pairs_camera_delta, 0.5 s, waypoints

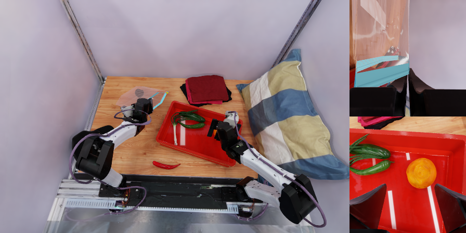R 240 73 973, 9 -45 89, 98 21 1, 88. L -141 -91 1018, -10 -53 84, -21 -81 -54, 1. Camera 995, 1 -53 -85

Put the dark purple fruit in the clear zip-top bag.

R: position x=+16 y=+22 z=+11 rotation rx=-4.9 ry=+4.9 rz=-1.8 grip=+1 | L: grip=-1
